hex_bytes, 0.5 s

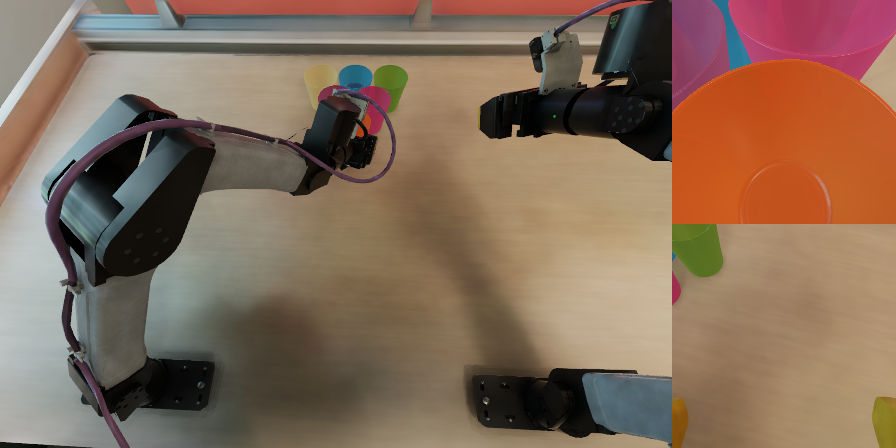R 285 370 375, -16 67 73, 98 0 22, 80. L 24 504 440, 32 54 78, 92 0 -38, 68. Camera 549, -2 91 41, 100 2 0

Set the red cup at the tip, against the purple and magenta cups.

80080080080080080026481F8147147F28047FF000
